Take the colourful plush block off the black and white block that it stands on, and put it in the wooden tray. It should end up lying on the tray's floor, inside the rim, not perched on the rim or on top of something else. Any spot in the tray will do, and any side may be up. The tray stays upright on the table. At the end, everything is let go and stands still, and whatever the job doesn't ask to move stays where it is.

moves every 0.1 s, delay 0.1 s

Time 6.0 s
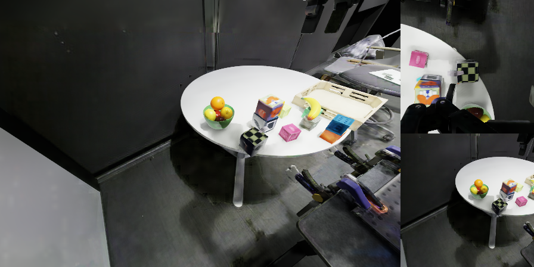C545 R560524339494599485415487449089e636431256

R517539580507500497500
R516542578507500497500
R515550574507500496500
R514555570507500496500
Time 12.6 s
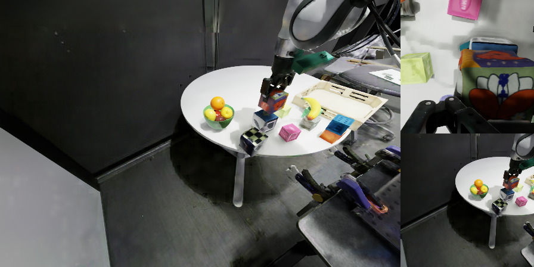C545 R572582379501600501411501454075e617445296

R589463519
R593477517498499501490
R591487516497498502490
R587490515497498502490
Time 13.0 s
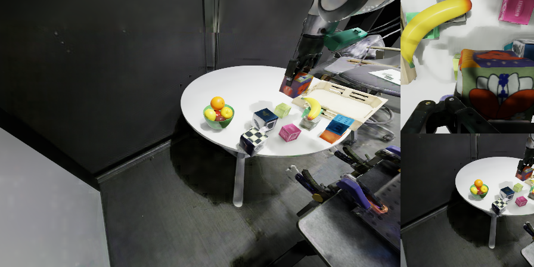C545 R597573388502600502411503455075e626441293

R584490516497498503490
R583490519498498503490
R582491522498498503490
R582494526498498503490
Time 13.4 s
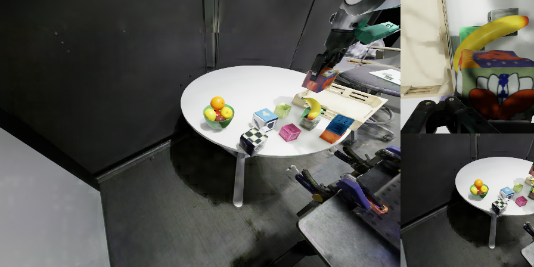C545 R624572395502600502411503455075e632441295

R581500529497498503490
R581506531497498503490
R579516532497497503490
R578524533498497503490
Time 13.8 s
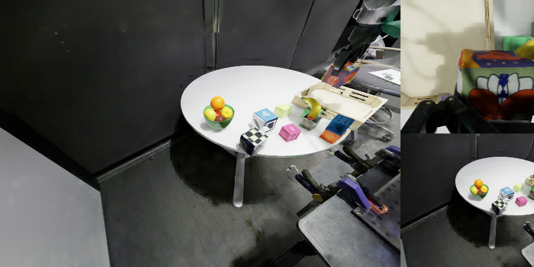C545 R653573403503600502411503455075e639445302

R567541532498498503490
R558554531498498503490
R536562527498498503490
R519565524500497503490
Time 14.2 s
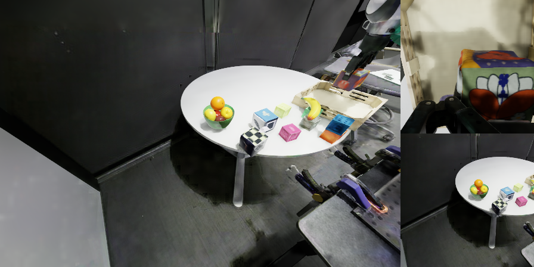C545 R671585409503600500411503455075e643454313

R505559518500497504490
R498550513501497504490
R498535509501498504490
R501524507501498504490
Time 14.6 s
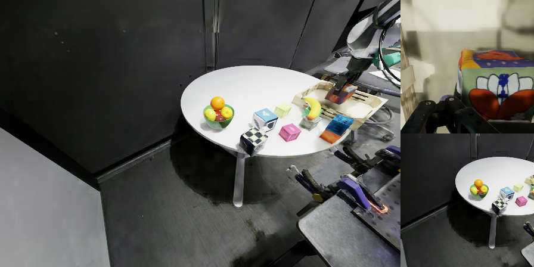C545 R674607412504600499411503454075e645467324

R503512503501499505490
R504505500502499505490
R504501500502499505490
R503501500501499504490
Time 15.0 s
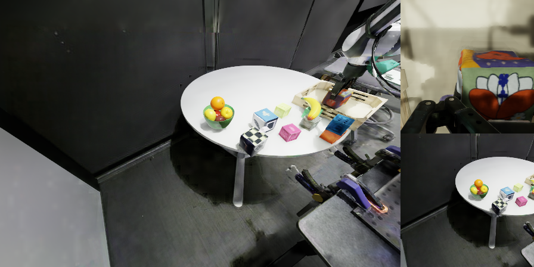C545 R674610412503600499411502454075e646470326

R503501500501499504490
R503501500501499504490
R503501500501499504490
R503501500501499504490
R503501500501499503490
R503501500501498503490
R503501500501498503514
R503501500501498503514
